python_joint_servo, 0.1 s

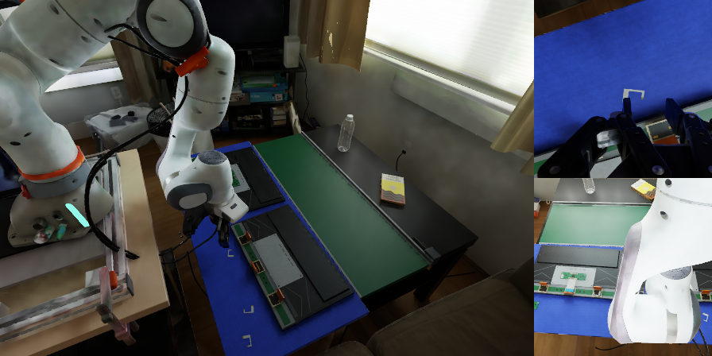R joints -7 60 -5 -141 -13 201 20, 340 -63 88, 0 0 -100, 31 95 0, 42. Camera 236 -642 856, 30 69 -66, 92 -40 0
arm.servo_j([-0.128, 1.041, -0.087, -2.458, -0.229, 3.508, 0.350])
arm.gripper.move(0.042)

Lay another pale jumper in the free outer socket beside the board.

arm.servo_j([-0.152, 1.120, -0.071, -2.382, -0.186, 3.516, 0.314])
